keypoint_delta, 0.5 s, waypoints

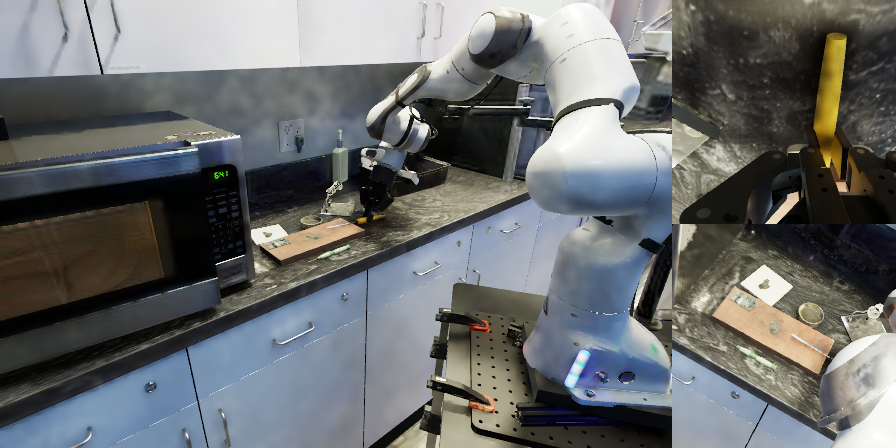R 92 476 1102, -35 89 -29, 63 -1 -78, 16. Camera 496, 0 41 91, 100 1 0

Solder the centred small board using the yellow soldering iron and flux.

R459404473580524537548522555
